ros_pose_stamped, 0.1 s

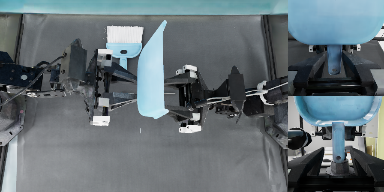R -8 -35 270, -2 91 41, 100 3 0, 44. L -6 6 301, 1 -98 -20, -100 -1 2, 24. Camera -171 -11 815, 28 1 -96, 1 -100 -1
right_pose: {position: {x: -0.0078, y: -0.0353, z: 0.2698}, orientation: {x: -0.379, y: -0.388, z: -0.585, w: 0.603}}
right_gripper: {position: 0.0441}
left_pose: {position: {x: -0.0060, y: 0.0057, z: 0.3012}, orientation: {x: 0.554, y: -0.541, z: 0.445, w: 0.450}}
left_gripper: {position: 0.0238}

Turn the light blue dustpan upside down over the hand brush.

right_pose: {position: {x: -0.0122, y: -0.0887, z: 0.3049}, orientation: {x: -0.429, y: -0.446, z: -0.538, w: 0.572}}
right_gripper: {position: 0.0445}
left_pose: {position: {x: 0.0052, y: -0.0014, z: 0.2866}, orientation: {x: 0.596, y: -0.533, z: 0.412, w: 0.438}}
left_gripper: {position: 0.0000}
